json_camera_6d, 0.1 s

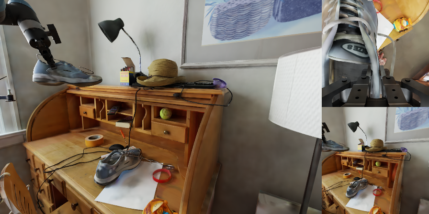R -464 -177 562, 49 87 -2, 40 -25 -88, 8. Camera 444, 1 -98 -18
{"arm": {"position": [-0.464, -0.177, 0.562], "rotation": [0.776, -0.421, 0.470, 0.401, -0.246, -0.883], "gripper": 0.008}}

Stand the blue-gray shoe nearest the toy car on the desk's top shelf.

{"arm": {"position": [-0.442, -0.233, 0.679], "rotation": [0.696, -0.471, 0.542, 0.525, -0.181, -0.831], "gripper": 0.000}}
